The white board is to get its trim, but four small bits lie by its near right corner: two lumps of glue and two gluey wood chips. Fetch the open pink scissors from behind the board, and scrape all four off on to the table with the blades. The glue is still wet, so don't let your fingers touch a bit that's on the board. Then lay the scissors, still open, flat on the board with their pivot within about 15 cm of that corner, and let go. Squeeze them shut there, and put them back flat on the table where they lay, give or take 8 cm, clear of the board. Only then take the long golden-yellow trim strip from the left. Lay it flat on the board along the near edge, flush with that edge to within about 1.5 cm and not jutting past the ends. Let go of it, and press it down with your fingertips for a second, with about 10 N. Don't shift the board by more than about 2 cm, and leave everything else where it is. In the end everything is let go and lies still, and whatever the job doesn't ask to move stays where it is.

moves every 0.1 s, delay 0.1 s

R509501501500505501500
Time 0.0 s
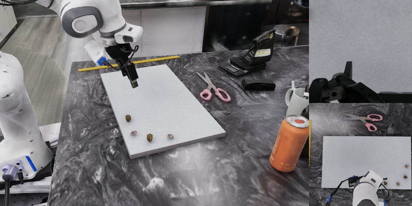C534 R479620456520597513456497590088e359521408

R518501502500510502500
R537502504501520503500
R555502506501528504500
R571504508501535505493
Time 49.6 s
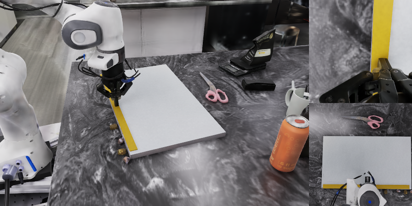C534 R465636445501600501594499533000e360520416

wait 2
R499504500
R497507499
R497507499
R497507499
R497507499
R497507499
R497507499
R497507499
R497507499
R497507499
R497507499
R497507499
R497507499
R497507499
R497507499
R497507499
R497507499
R497507499
R496509499
R495510499
R495510499
R495510498
R495510498
R495510498
R495510498
R495510498
R495510498
R495510498
R495510498
R495510498
R495510498
R495510498
R495510498
R495510498
R495510498
R495510498
R495499499
R495488499
R498477499500500501514
R500466500500500501511
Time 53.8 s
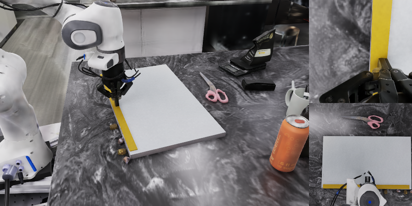C534 R466636445502600501594498533001e360520416

R504459502499500501528
R506457503499500501519
R507459503499500501537
R508462502499500502527
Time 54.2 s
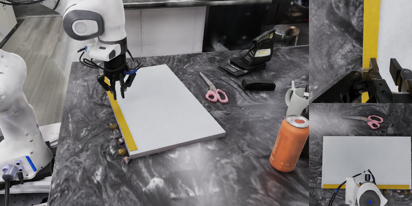C534 R469628446502600502594497533028e359521416

R508463501499500502538
R509463501499501502528
R509465502499501503536
R509467502498500503526
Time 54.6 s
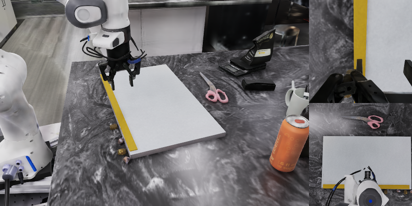C534 R472619448503600503594496533066e359521416

R505476501498500503517
R502484499498500503507
R498490497498501503500
R497492496498501503500
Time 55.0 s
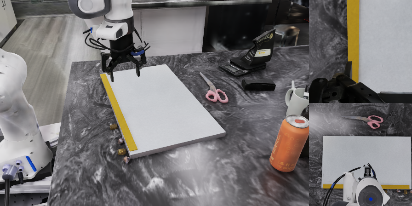C534 R475614449504600503594496534088e360520417

R496493496498501503500
R496492496498501503500
R497493497498501502500
R498495497
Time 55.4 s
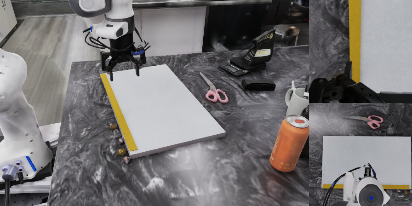C534 R474613449502600502594498533088e360520417

R499498498
R500500498
R500501498
R500501498
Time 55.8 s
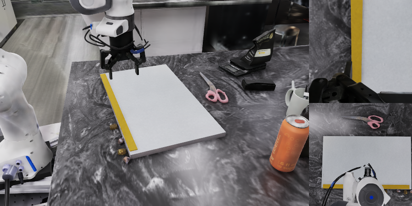C534 R474611448501600502594499533088e360520417

hold
hold
hold
hold
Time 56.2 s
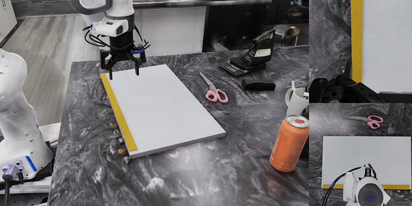C534 R474612448501600501594499533088e360520417

hold
hold
hold
hold
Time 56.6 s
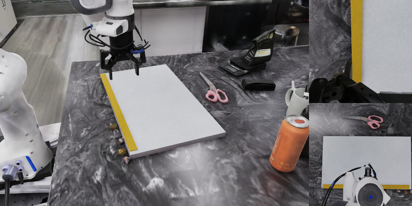C534 R474612448501600501595499533088e360520417

hold
hold
hold
hold
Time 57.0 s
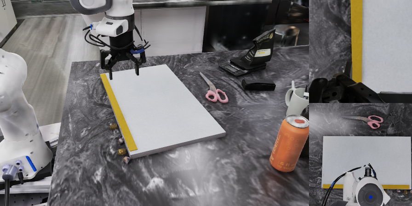C534 R474612448501600501595499533088e360520417

hold
hold
hold
hold
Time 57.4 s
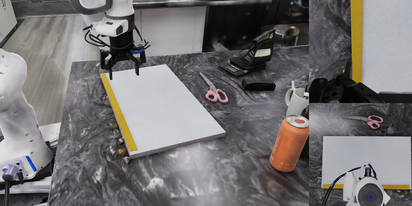C534 R474612448501600501595499533088e360520417

done
